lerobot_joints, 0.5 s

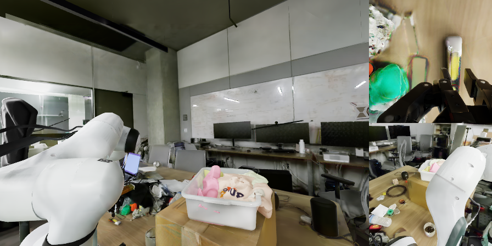R joints 37 62 18 -83 -26 140 -27, 424 558 56, 0 -1 -100, -100 -7 0, 23. Camera -99 -391 602, 81 58 1, 58 -81 -5
{"j1.pos": 37.5, "j2.pos": 61.6, "j3.pos": 18.0, "j4.pos": -82.6, "j5.pos": -26.2, "j6.pos": 140.4, "j7.pos": -27.5, "grip.pos": 28}

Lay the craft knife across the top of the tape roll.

{"j1.pos": 38.5, "j2.pos": 62.6, "j3.pos": 17.0, "j4.pos": -81.4, "j5.pos": -25.2, "j6.pos": 140.7, "j7.pos": -28.5, "grip.pos": 29}
